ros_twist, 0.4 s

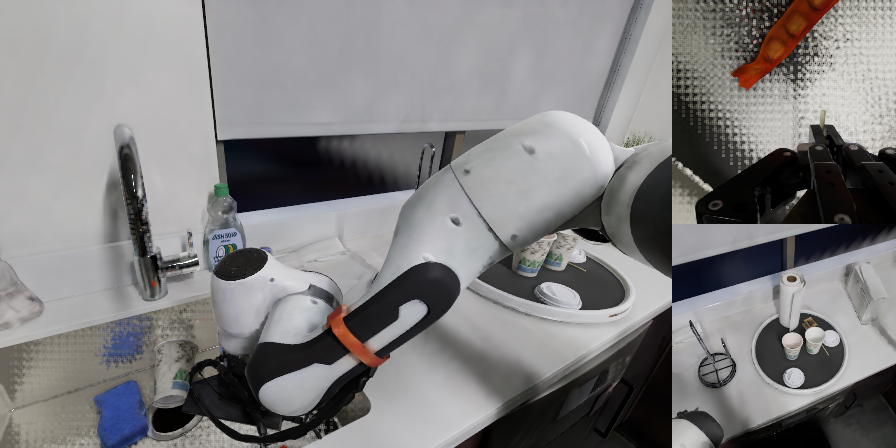R 547 516 -103, 14 -4 -99, 49 87 4, 3. Camera 125 554 450, 85 -35 -40, -37 -93 5

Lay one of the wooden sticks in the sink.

twist: {linear: {x: 0.000, y: 0.000, z: -0.032}, angular: {x: 0.00, y: 0.00, z: 0.00}}
gripper: {position: 0.000}
